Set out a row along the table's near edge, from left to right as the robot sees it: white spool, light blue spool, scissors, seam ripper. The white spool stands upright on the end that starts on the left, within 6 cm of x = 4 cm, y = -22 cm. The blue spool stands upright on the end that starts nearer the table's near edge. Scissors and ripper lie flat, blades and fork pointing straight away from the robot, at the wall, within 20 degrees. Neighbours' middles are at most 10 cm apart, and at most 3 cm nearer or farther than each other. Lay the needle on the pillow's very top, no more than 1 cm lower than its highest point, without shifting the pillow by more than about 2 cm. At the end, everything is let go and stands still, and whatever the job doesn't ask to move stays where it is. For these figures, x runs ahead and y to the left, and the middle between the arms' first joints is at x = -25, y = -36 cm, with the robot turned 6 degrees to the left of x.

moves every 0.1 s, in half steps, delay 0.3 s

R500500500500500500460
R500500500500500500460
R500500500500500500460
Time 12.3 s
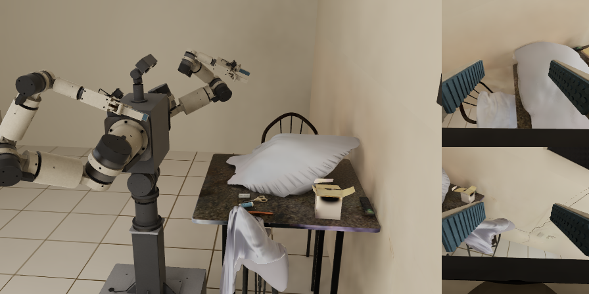C520 R443591555593534489500470405076e334616552 L534607791591540494482526405076e490622828

R500500500500500500472
R500500500500500500487
R500500500500500500495
hold
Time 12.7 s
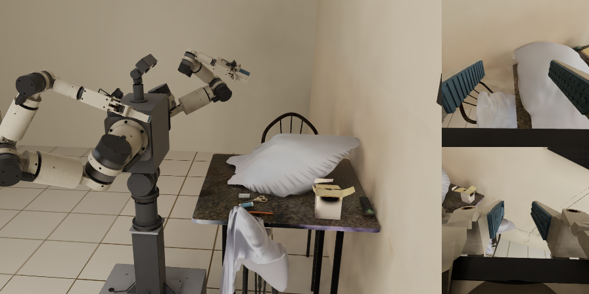C520 R444591555593534489500470405031e334616552 L534607791591540494482526405076e490622828

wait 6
Re500496502
R506498499504502502500e501488506
R512496501511506505500e503472510
R516496502515510509500e508458515
R523496504517512508500e510448521
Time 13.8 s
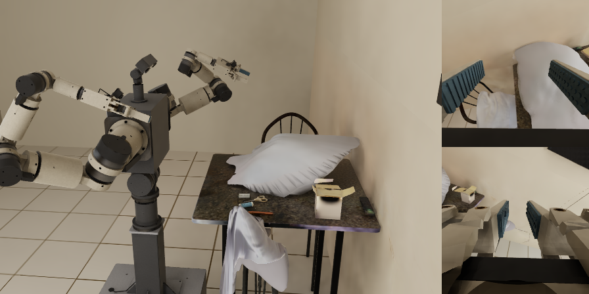C520 R444591555593534489500471404023e334615553 L534607791591540494482526405076e490622828

R531496505519514510500e515438527
R539496506523518512500e523426532
R547498509526520513500e534418535
R556502512526522515500e546412537
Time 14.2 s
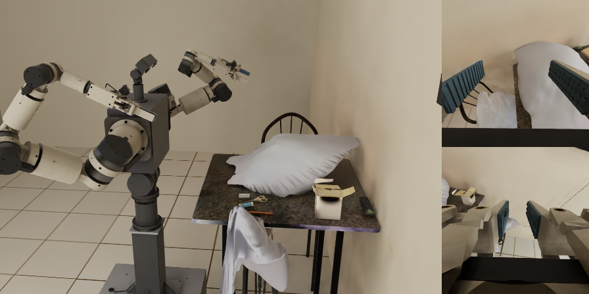C520 R448590556590541487493482402023e337606556 L534607791591540494482526405076e490622828

R566506515526524515500e558408540
R574510520526526515500e571408543
R583518528526528517500e585408545
R592530535524528518500e599414548
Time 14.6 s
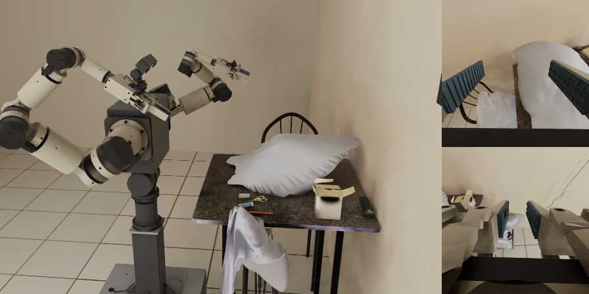C520 R459589558583553482479500402023e345588564 L534607791591540494482526405076e490622828

R597542540524528518500e610424549
R601556548524528518500e622434550
R604572556522528518500e632446549
R603588564520526518500e640462550
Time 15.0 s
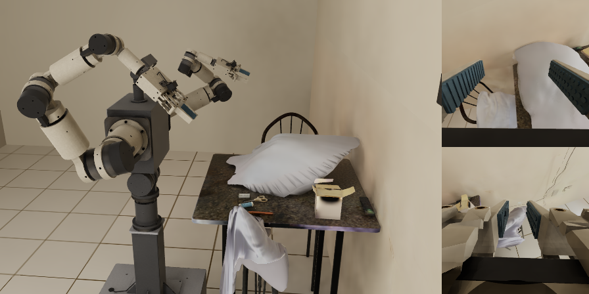C520 R478594565571566477457516411023e364570574 L534607791591540494482526405076e490622828

R600604572520526518500e644478551
R591618579520526520500e646494551
R580632588520524520500e644510549
R568644594518524520500e636524548
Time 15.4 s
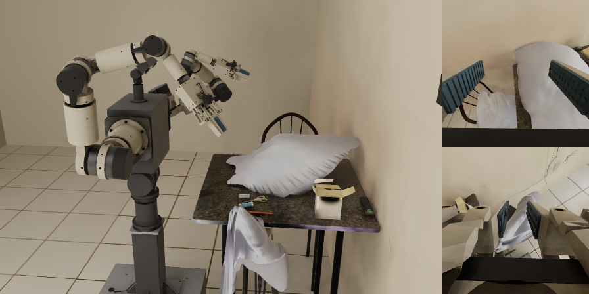C520 R500610578557579476437523426023e392560585 L534607791591540494482526405076e490622828

R552650597518524520500e630538549
R535656601518522520500e618548548
R517656603518522520500e607556545
R501652604518522522500e595562542
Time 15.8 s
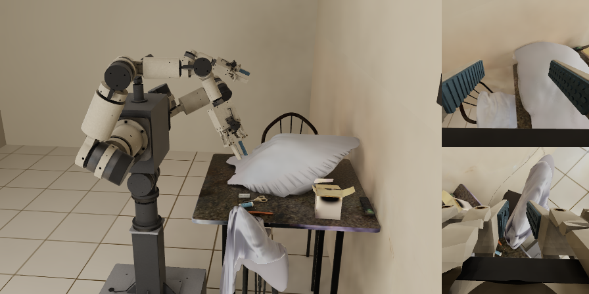C520 R516639597541589480421523444023e422562595 L534607791591540494482526405076e490622828

R484644602516520522500e583566542
R474634597514518521500e568566537
R465620592514516519500e558564534
R458606585512516519500e545560531
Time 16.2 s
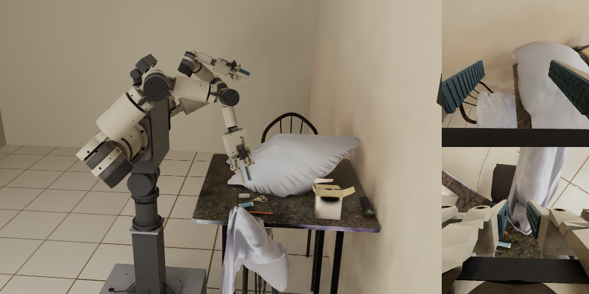C520 R519672620523596487409517461023e444574605 L534607791591540494482526405076e490622828

R457590575510516517500e537554528
R458574565509512513500e528546521
R465556552507510511500e520536516
R474538537505508510500e514528515
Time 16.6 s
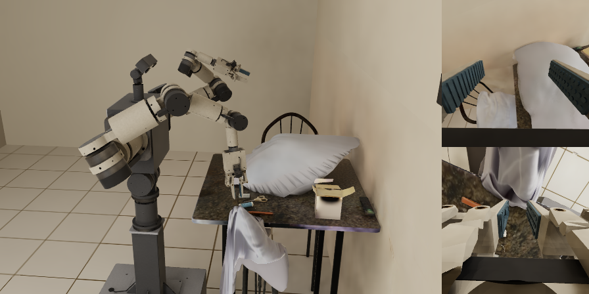C520 R512696639508600495403507475023e456587612 L534607791591540494482526405076e490622828

R484522522503504506500e507516507
R495508507e502506502
hold
hold
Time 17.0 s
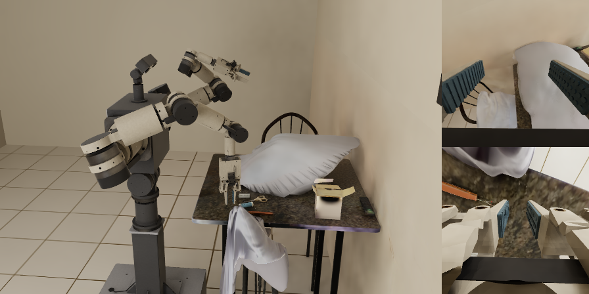C520 R505707649500600500402500482023e460595615 L534607791591540494482526405076e490622828

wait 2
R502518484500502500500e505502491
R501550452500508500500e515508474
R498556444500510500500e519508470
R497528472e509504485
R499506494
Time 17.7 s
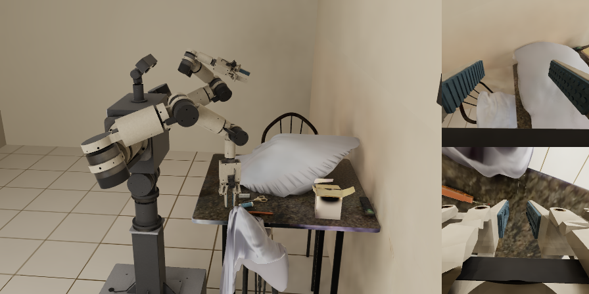C520 R505711646500600500401500484023e462596614 L534607791591540494482526405076e490622828

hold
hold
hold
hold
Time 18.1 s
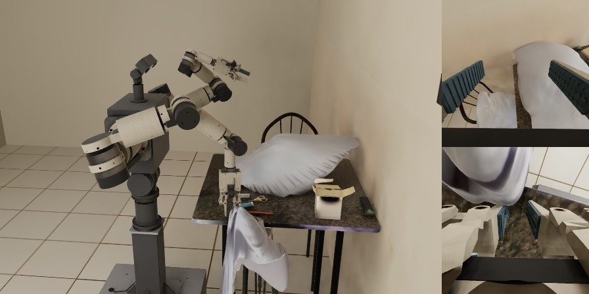C520 R505716641500600500401500487023e464597611 L534607791591540494482526405076e490622828

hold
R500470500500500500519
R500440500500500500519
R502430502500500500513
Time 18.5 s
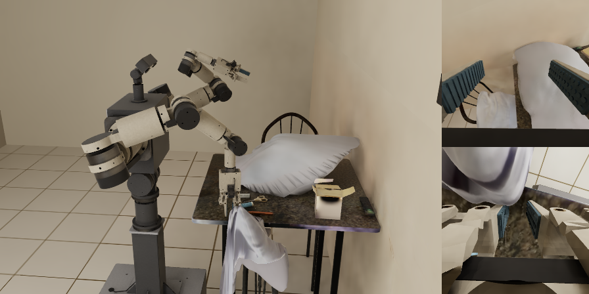C520 R505716641500600500401500487023e463596611 L534607791591540494482526405076e490622828

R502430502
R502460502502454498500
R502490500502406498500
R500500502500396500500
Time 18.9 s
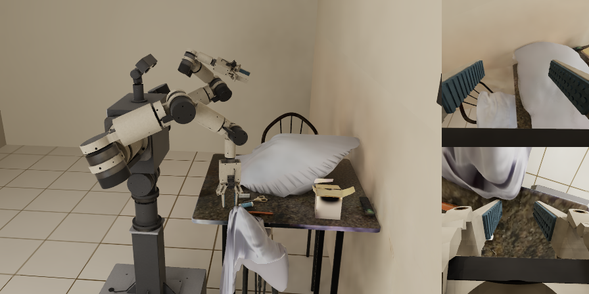C520 R505704641499600500401499487040e460591610 L534607791591540494482526405076e490622828

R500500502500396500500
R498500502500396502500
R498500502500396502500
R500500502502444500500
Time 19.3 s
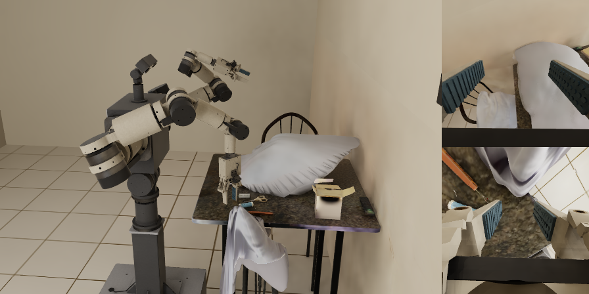C520 R505701641501600500430500428040e461590606 L534607791591540494482526405076e490622828

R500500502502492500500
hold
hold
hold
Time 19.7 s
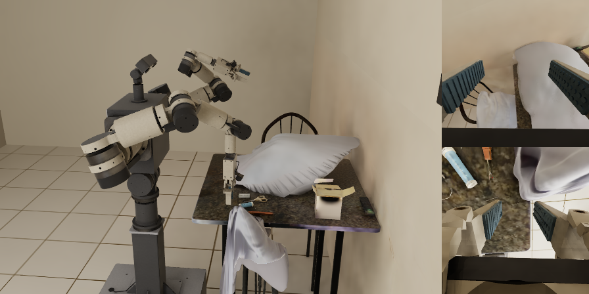C520 R505701641500600501479500402040e463591603 L534607791591540494482526405076e490622828

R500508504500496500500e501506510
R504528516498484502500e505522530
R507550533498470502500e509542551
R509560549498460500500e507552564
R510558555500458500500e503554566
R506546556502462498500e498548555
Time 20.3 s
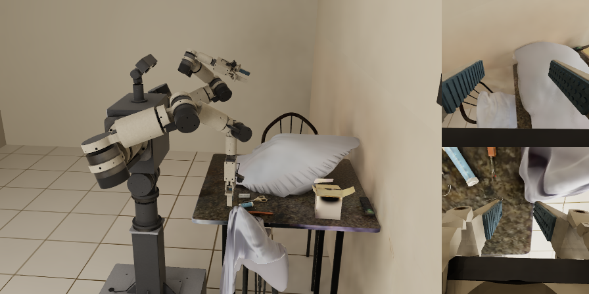C520 R506705644499600500487500401040e464595607 L534607791591540494482526405076e490622828

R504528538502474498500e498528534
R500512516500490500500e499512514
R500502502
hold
